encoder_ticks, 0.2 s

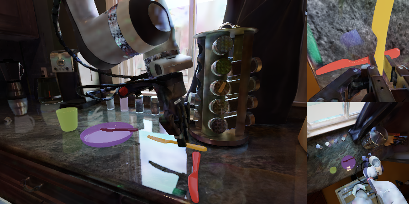R joints -50 4 7 -152 -40 164 92, 339 -298 60, 2 -24 -97, 99 -12 5, 15. Camera -36 -393 252, 88 41 -23, 42 -91 -3
1480,2093,2132,313,1594,3919,3095,15

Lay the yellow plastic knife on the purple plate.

1511,2047,2152,281,1544,3914,3182,0
